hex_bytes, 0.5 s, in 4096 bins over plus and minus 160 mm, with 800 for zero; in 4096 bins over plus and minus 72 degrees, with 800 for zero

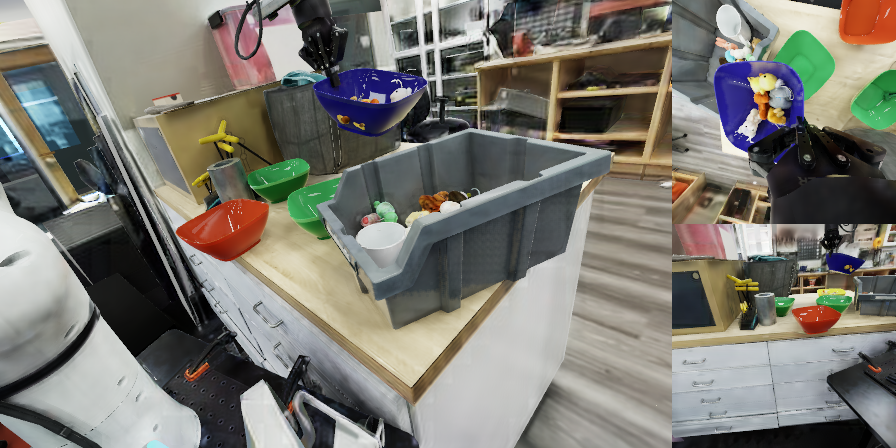R -14 42 740, 11 99 -4, -77 11 63, 3. Camera 357, -11 46 88, 97 22 0

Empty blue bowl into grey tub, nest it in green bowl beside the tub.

7C21BC6C153E7C5A37FFF
